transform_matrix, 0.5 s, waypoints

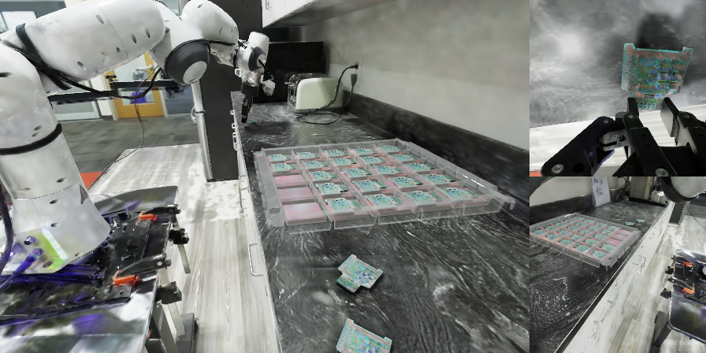R 475 629 36, -22 16 -96, -31 -95 -9, 29. Camera 334 -521 324, 17 88 -45, 98 -21 -3
matrix: 0.925 -0.311 -0.217 0.475 -0.280 -0.946 0.163 0.629 -0.256 -0.090 -0.962 0.036; gripper: 0.029

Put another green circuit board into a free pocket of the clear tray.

matrix: 0.631 -0.767 -0.121 0.483 -0.725 -0.637 0.263 0.513 -0.278 -0.078 -0.957 0.069; gripper: 0.000
